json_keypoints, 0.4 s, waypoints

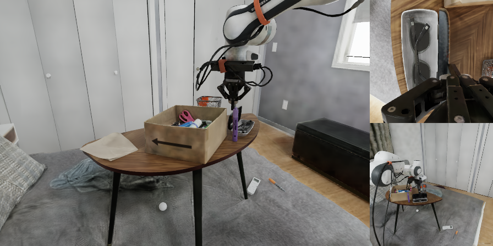R 650 24 91, 0 0 -100, 84 54 0, 0. Camera 32 614 304, 82 -49 -31, -52 -85 -3
{"arm": {"points": [650.4, 24.1, 211.1, 642.0, 18.9, 91.1, 658.9, 29.6, 91.1]}}

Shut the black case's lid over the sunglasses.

{"arm": {"points": [619.4, 2.2, 201.1, 610.8, -3.1, 81.1, 628.0, 7.5, 81.1]}}
